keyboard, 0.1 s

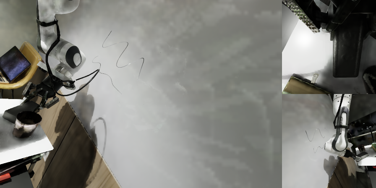R -273 438 528, -3 71 -70, 100 2 -2, 49. Camera 510, 16 25 96, 85 -53 0

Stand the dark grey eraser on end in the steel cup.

> r2 x41
